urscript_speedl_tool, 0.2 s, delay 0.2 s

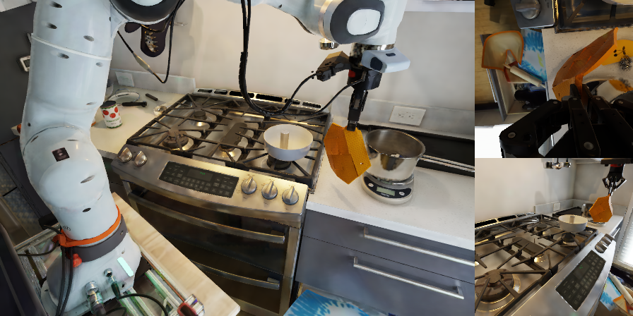R 301 372 650, -1 100 0, 45 1 89, 9. Camera 633, -2 59 81, 100 3 0

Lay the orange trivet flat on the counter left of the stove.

speedl(in_tool([0.123, -0.046, -0.028, 0.00, 0.00, 0.00]), a=5)
rq_move(254)
